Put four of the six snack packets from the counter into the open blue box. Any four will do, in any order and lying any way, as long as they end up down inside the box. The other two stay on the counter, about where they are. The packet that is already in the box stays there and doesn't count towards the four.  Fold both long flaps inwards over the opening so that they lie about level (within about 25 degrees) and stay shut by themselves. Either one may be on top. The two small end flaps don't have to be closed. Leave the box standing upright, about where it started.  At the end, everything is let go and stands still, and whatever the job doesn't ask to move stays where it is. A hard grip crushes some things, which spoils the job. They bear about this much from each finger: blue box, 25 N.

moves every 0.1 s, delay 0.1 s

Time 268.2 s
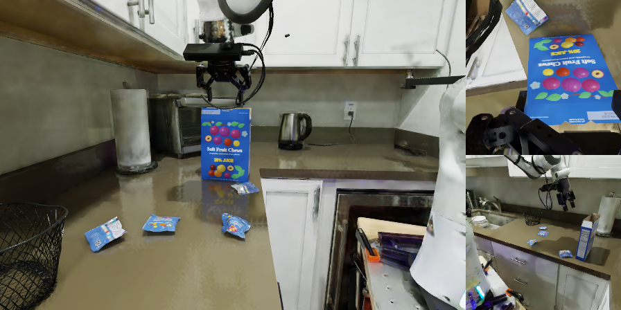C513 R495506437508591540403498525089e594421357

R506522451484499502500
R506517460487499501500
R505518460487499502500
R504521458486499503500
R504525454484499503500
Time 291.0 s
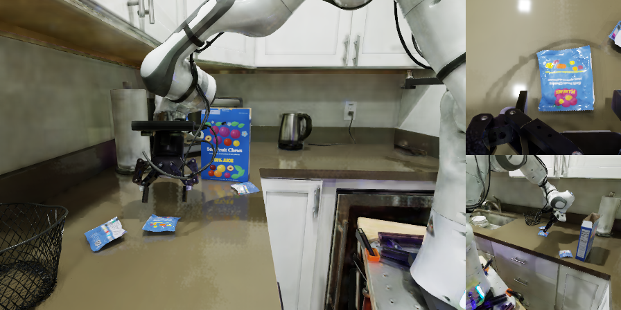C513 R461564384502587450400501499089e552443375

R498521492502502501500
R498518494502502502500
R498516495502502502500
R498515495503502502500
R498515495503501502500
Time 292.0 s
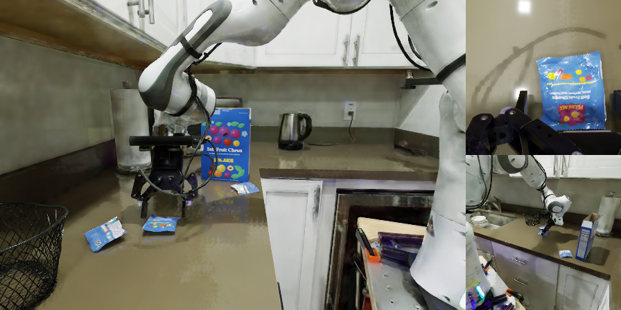C513 R461571380502586450400502500089e550445375

R498507500502501502500
R499506499
R500504499
hold
hold
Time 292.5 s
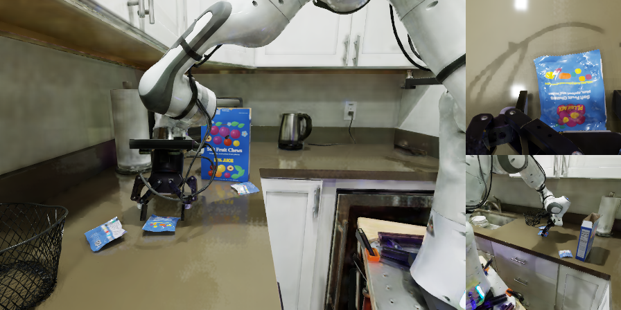C513 R460572380500587451400500501089e550445374

hold
hold
R500499500500500500460
R500499500500500500460
R500498500500500500460
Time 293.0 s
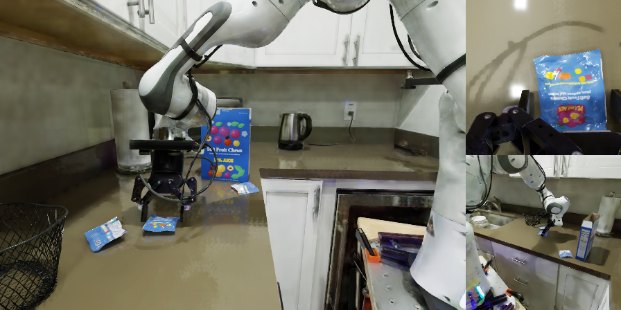C513 R460573380500587451400500501080e550445374

R500498500500500500460
R501500500500500500460
R501501500500500499460
R513483506507501499460
R526465512514503499460
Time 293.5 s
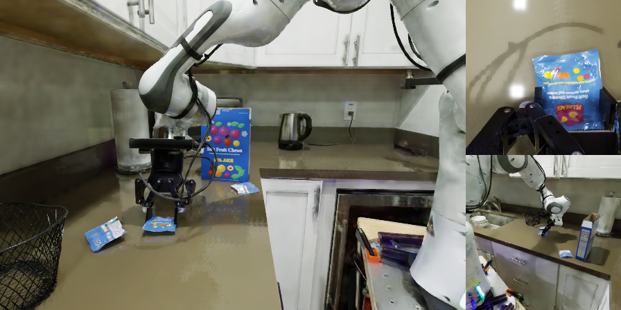C513 R460572380499587451400500501061e551443373

R536449523520504499490
R542436529523505498490
R544432536524505498490
R543434540524506498490
R540439545523506498490
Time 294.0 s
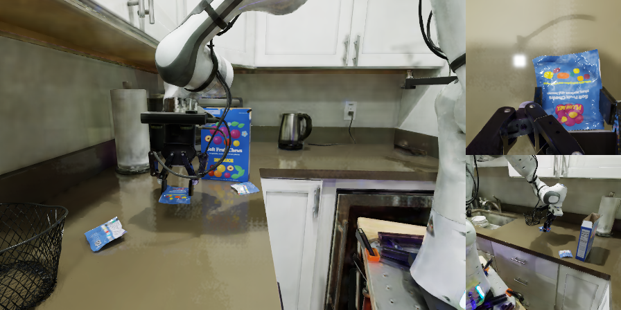C513 R469555391498596472400500504061e564432367

R536444547523506498490
R532447549522506498490
R530448550522506497490
R528448551522506496490
R527447552521506496490
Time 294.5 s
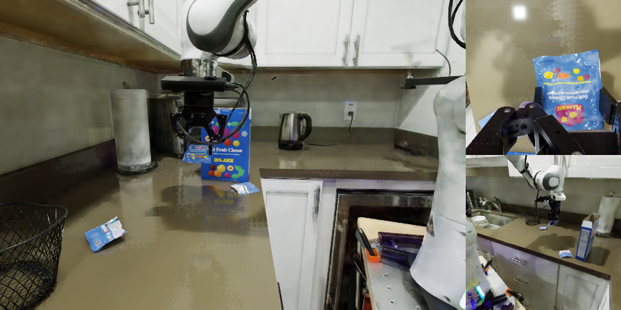C513 R479535409498600500400498509061e580424362

R527446553521506495490
R526445555521506495490
R524443558522507494490
R522441560523507494490
R520440561523508494490
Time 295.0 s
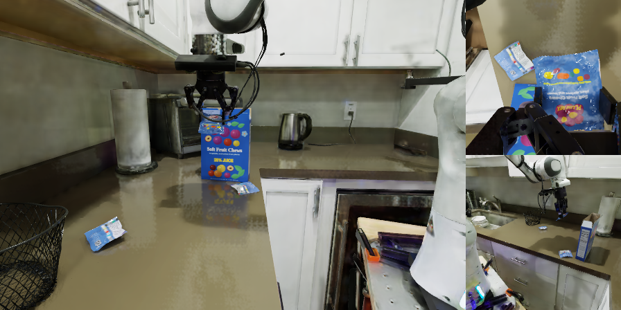C513 R486517428502597525401498513061e589422360

R518439561523508494490
R517438560524508494490
R516436559525508494490
R512452543519507495490
R509468527512506496490
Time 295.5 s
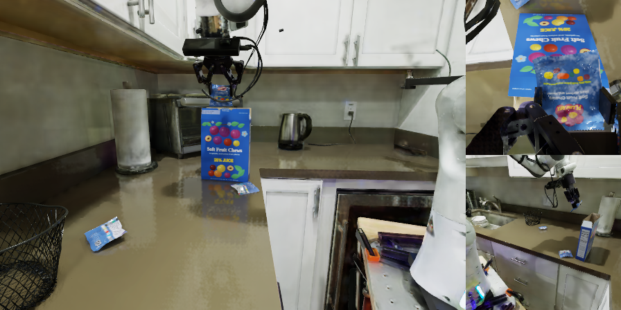C513 R491498447508587549402499517061e591421360

R506480516507505497490
R505486512506505498490
R504487511505505498490
R504488511505504498490
R502490508504503498490
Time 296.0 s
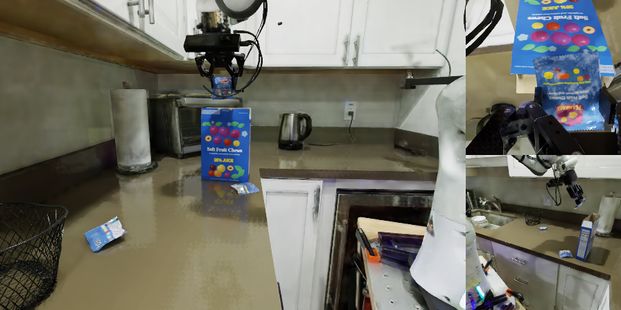C513 R493493451511583554402499520061e591421360

R500494506502502499490
R499498503
R499501502
hold
hold
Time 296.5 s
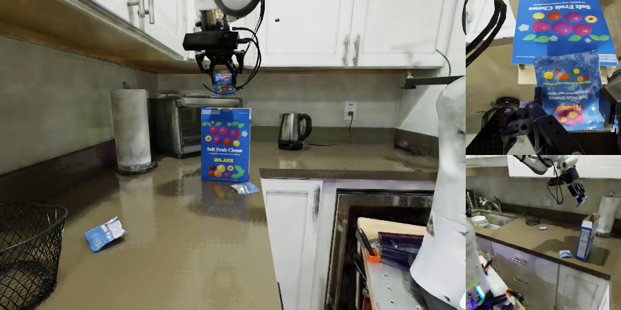C513 R493491453513582556403500522061e590422360

hold
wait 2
R505499514503500499490
R509498528507500499490
R511499536508500499490
R511501542509499499490
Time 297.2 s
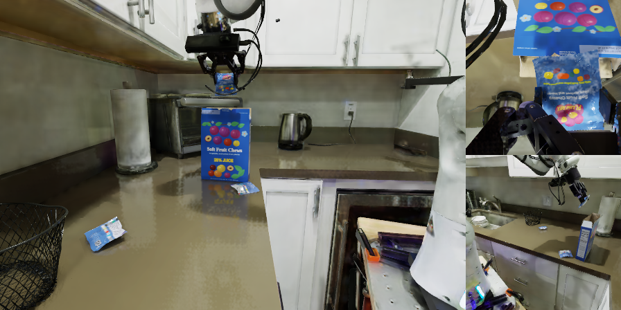C513 R495490457515579559403501523061e590422361

R509502545509499500490
R508503543509498500490
R503519529506498501490
R499533515503498501490
R496536504
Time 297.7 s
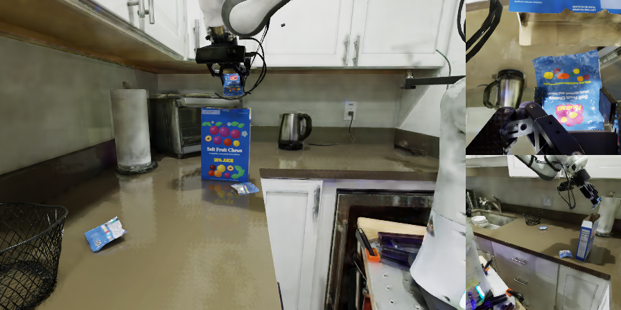C513 R500491472518572567403501524061e588422363

R496539498500498502490
R497535496500497502490
R498532495499497502490
R499523495499497503490
R499520495499498503490
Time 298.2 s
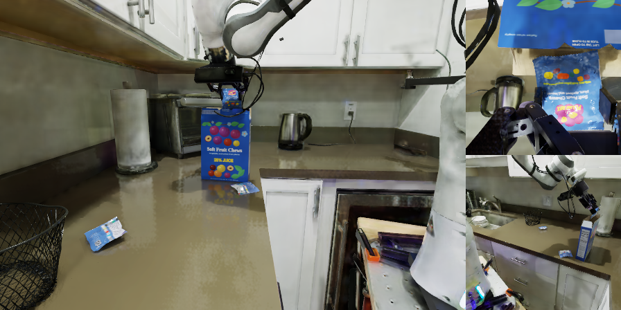C513 R499503472519571568403502524061e584424365

R499518496500498503490
R499518496500498502490
R499518496500497502490
R499517496499497502490
R498516495499497503490
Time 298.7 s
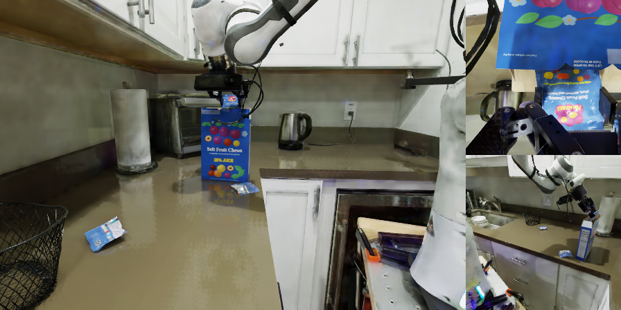C513 R499507471519571568403502525061e583424366

R499515495499498503490
R499514496499498502490
R499512496499498502490
R499509497499497502490
R499507497500497502490
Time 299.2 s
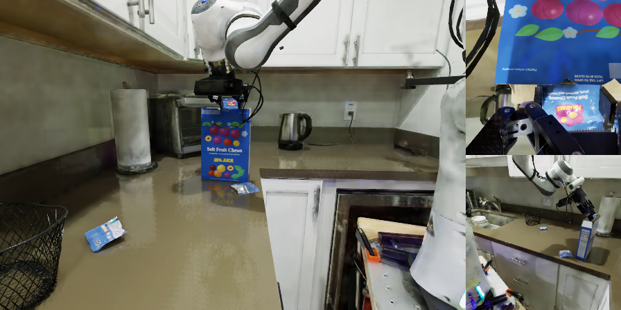C513 R499510471519571568403502525061e582424366

R499506497500497503490
R499506497499498503490
R499507496499498503490
R501505497
R502503497
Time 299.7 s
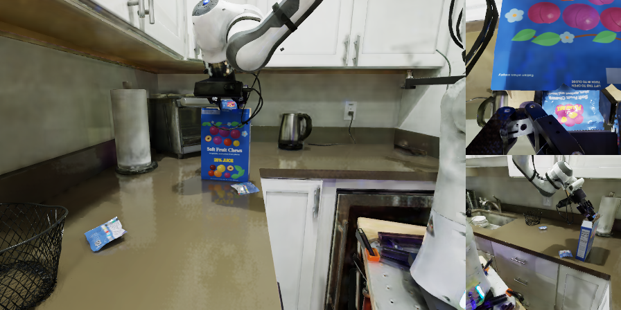C513 R498512471517572568403501523061e582424366

R502499497
R501497497
R501496497
R501498498
hold
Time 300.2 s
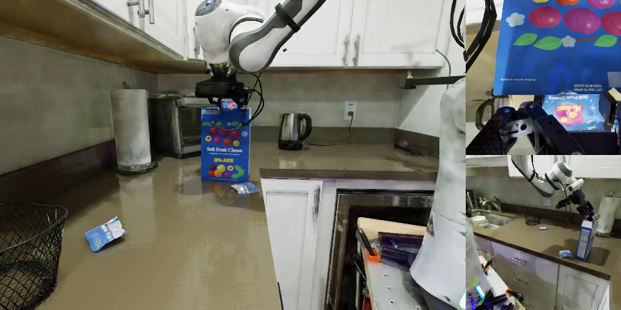C513 R499512470515572568403499523061e583424366

hold
hold
hold
hold
R499500501500500499528
R499500501500500499528
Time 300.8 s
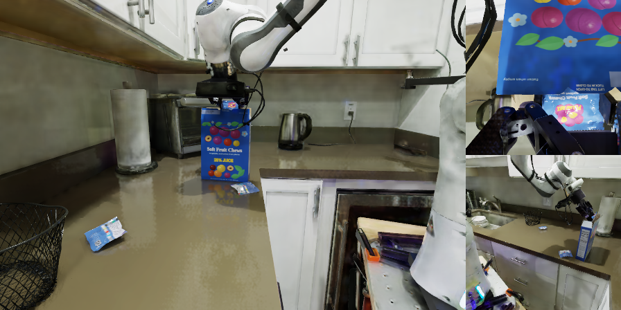C513 R499512470515572568403499523061e584424365

R499500501500500499528
R499500501500500499520
R498477495498500500511
R496454489496500500500
R496457490494492500500
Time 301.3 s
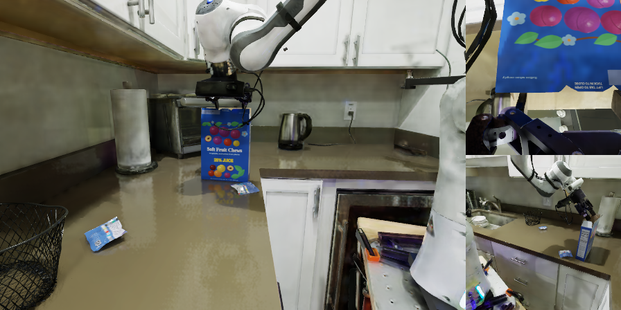C513 R498510470515572568403499522089e584424365

R496469491492484500500
R498487494491478499500
R498501496490474500500
R499507497490473499500
R500507497490472499500
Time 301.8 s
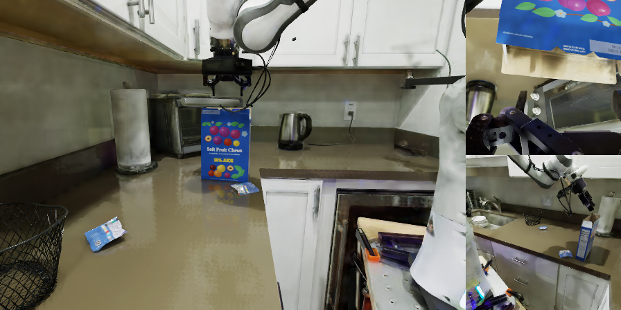C513 R495501468501576564400501501089e591422363

R499504497491472499500
R498502497491471500500
R498501497492471499500
R497501498493471499500
R496501498493471498500
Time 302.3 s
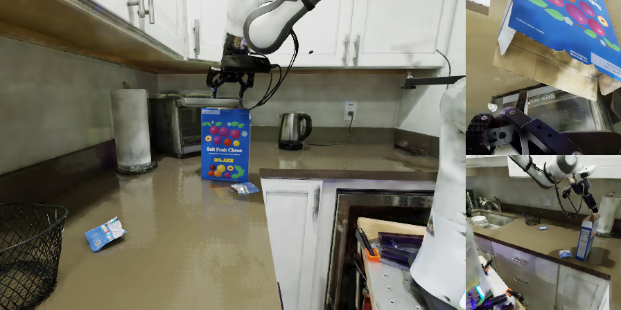C513 R494502469482583553406501466089e595421363

R495501497493471498500
R494501497494471498500
R492500498495471498500
R491499500496471497500
R490498502496471497500
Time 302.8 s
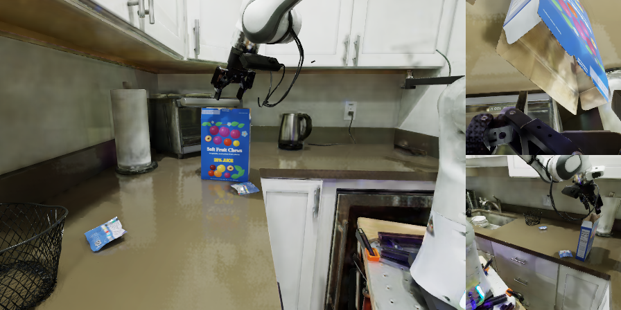C513 R494504468470588537424501435089e596421364

R490498503495471495500
R488499504495471494500
R487499505496471494500
R486499506497471494500
R486502506497471494500
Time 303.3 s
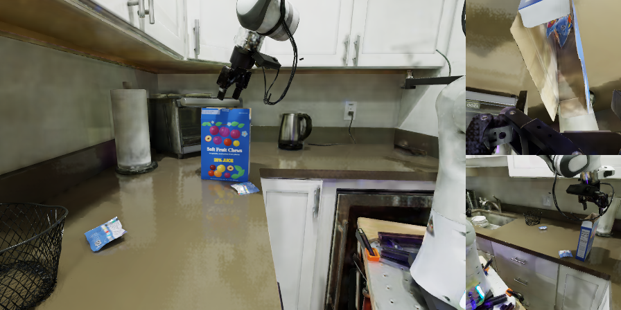C513 R494504467466592520451501413089e593422366

R486504507497471494500
R487506507498480496500
R489508508498488498500
R491509506499494500500
R493508505498496501500
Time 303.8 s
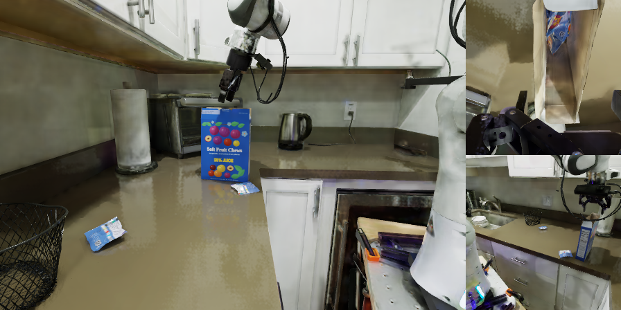C513 R491507468468594510475502403089e586424369

R494507505499497501500
R495506505499498502500
R495503505
R494501505
R494500505
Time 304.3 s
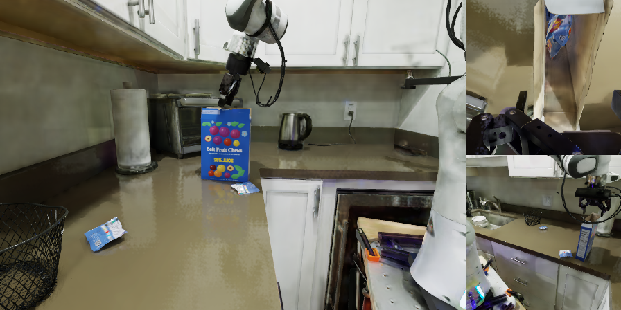C513 R491510468469595509476501403089e584424370

R494499505
R494499505
R494499505
R495499505
R496499504
R496500502
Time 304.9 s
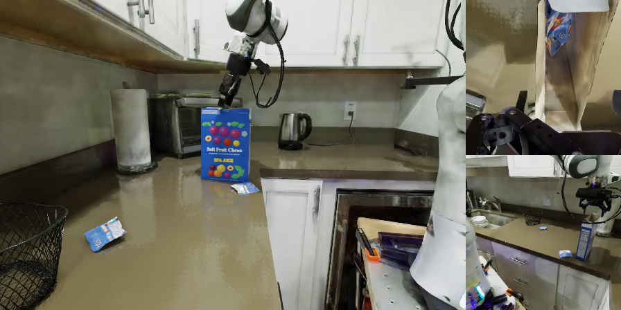C513 R491510469467594508477500403089e584425370

R497500501
R498500500
hold
hold
hold
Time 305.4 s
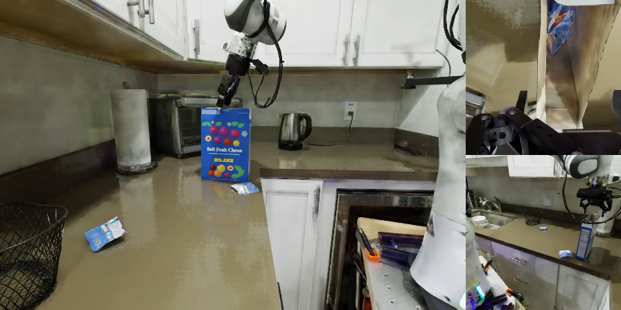C513 R490510469467594508477500403089e583425371

hold
R502502499500500500460
R503504499500500500460
R505507499500500500460
R505507498500500500460
R504509498500500500460
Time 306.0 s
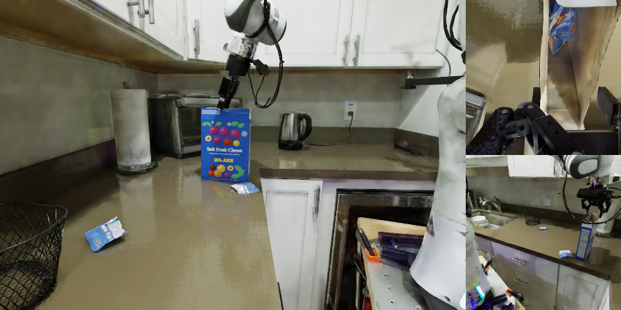C513 R490511470467594508477500403059e583425371

R503511497500500500466
R503510497500500500476
R503508496500500500487
R503506496
R503505496
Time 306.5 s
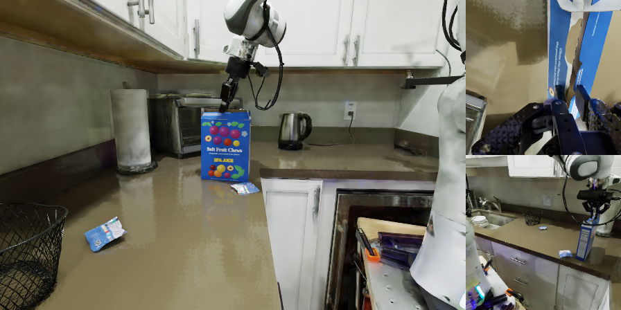C513 R490512470467594508477500403020e582425371

R503504496
R503504496
R503503496
R502502496
R502500496
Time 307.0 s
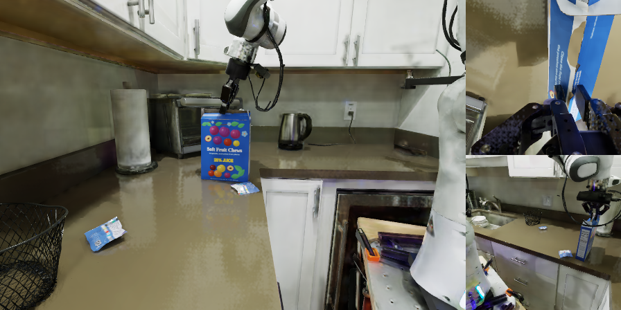C513 R491514470468594508477501403020e582425371

R501499496
R501498497
R500498498
R500498499
hold
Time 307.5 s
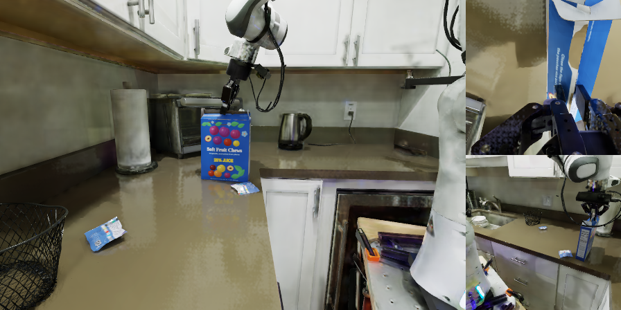C513 R491514469467594508477500403020e583425371

hold
hold
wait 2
R501503511500500500540
R502507521500500500540
R502515522500500500540
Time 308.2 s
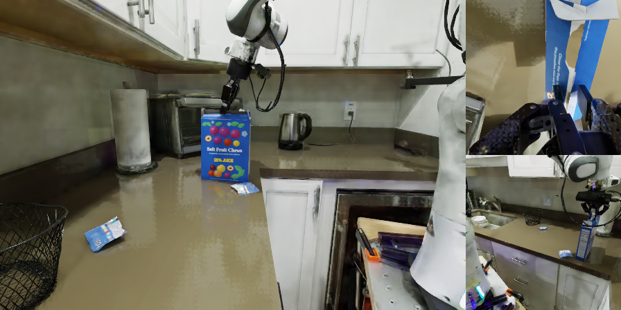C513 R491513469466594508478500403029e583425371

R502523521500500499530
R499520517501500499521
R497515514501501499511
R495492502
R493471492
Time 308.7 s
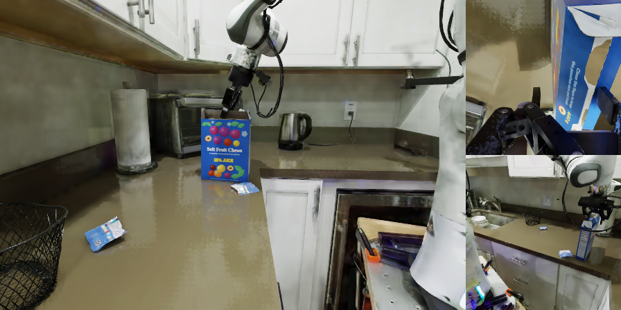C513 R492518472466594507478499402064e581426372

R491473479
R492481468
R496499469499501497500
R502515475499501496500
R505520487500502497500
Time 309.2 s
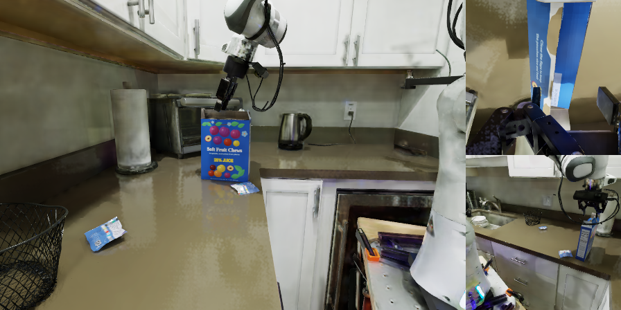C513 R488512464464593507479499402064e585424369

R506520495501502497500
R505513499501502497500
R503507500501502498500
R502481502
R502460501
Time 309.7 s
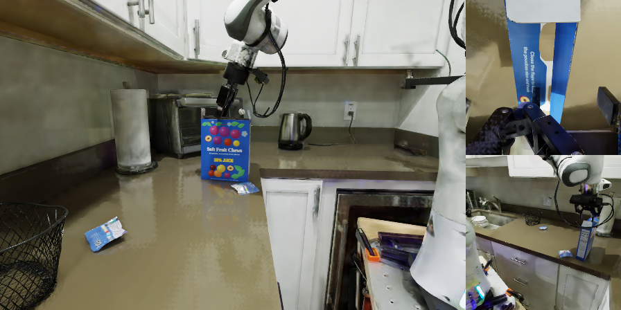C513 R488517461465593507479499402064e586424368

R511442498500502498500
R521433493499502497500
R530431490499502497500
R536433490499502496500
R530454494499503496500
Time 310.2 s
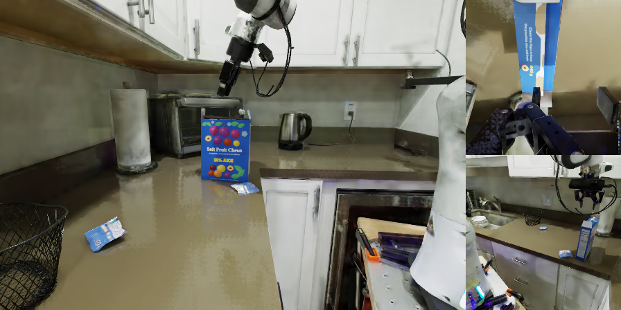C513 R491497459463593507480500402064e594422365

R521475499499503496500
R513493503499503495500
R508503505499503494500
R507505506499503494500
R507504507500503495500
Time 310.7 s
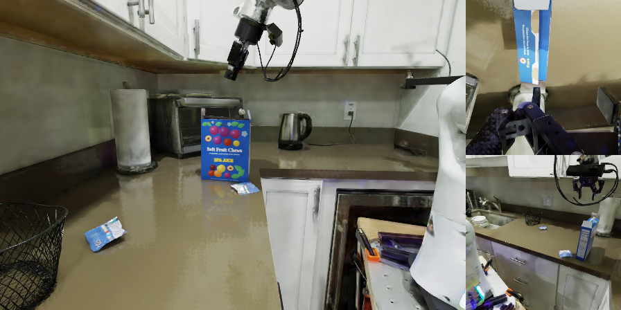C513 R496487456463592507480499402064e601421363

R505502507500503496500
R503500507500502497500
R501498505
R500498504
R499499502
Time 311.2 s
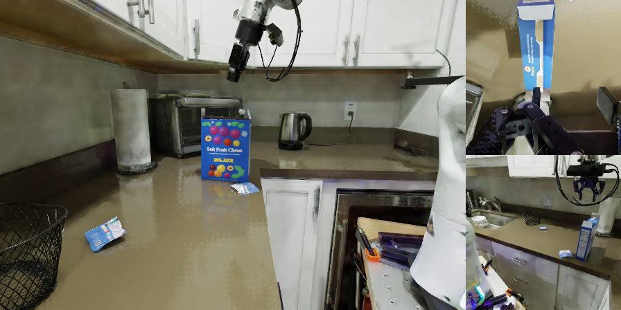C513 R498489458467594507478500403064e600421363

hold
hold
hold
hold
hold
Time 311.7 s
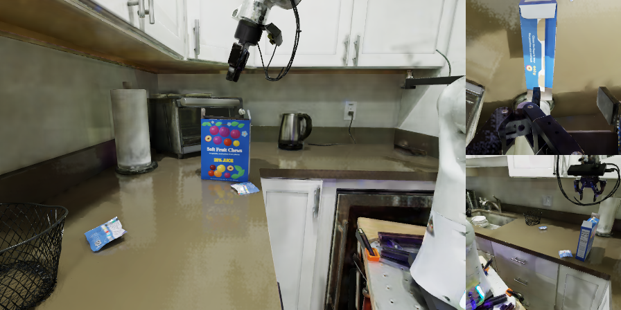C513 R498488458467594508477500403064e599421363

hold
hold
hold
hold
hold
